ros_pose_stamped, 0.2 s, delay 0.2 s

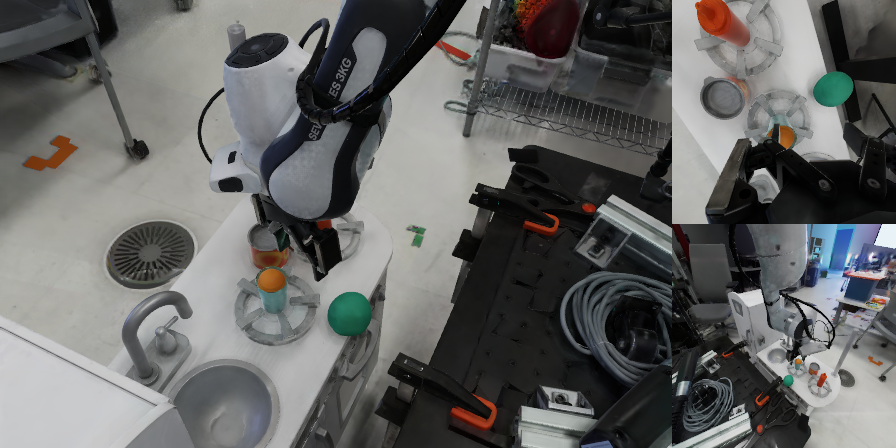R 570 -24 127, -11 -1 -99, -95 30 10, 78. Camera 275 418 820, 31 -58 -76, -88 -48 0
pose: {position: {x: 0.5699, y: -0.0237, z: 0.1273}, orientation: {x: 0.589, y: -0.806, z: -0.027, w: 0.046}}
gripper: {position: 0.0785}

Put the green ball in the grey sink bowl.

pose: {position: {x: 0.5309, y: -0.0321, z: 0.1308}, orientation: {x: 0.522, y: -0.849, z: -0.042, w: 0.068}}
gripper: {position: 0.0842}
